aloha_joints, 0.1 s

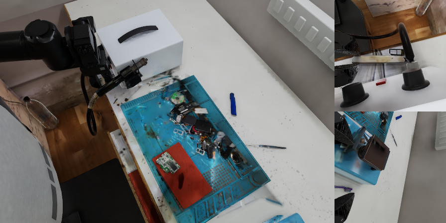R joints 5 -7 -46 -128 31 47 93, 372 -434 190, 73 35 -59, 40 -91 -4, 92. L joints -152 140 -176 -127 120 -6 90, 249 356 15, 3 10 -99, 96 -27 0, 16. Camera 219 -189 710, 23 43 -87, 89 -46 0
[-2.655, 2.448, -3.067, -2.220, 2.086, -0.107, 1.568, 0.18, 0.081, -0.125, -0.807, -2.242, 0.533, 0.823, 1.626, 1.00]

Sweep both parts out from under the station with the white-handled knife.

[-2.639, 2.421, -3.063, -2.223, 2.095, -0.067, 1.549, 0.00, 0.081, -0.125, -0.807, -2.242, 0.533, 0.823, 1.626, 1.00]
